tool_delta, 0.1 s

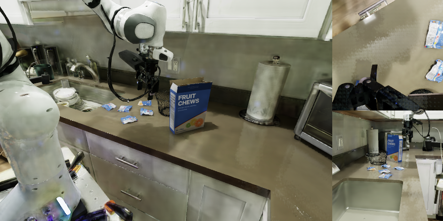R -91 299 723, -17 98 8, -57 -16 81, 88. Camera 498, 1 46 89, 100 -1 0

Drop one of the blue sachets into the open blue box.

R504537531503496506500
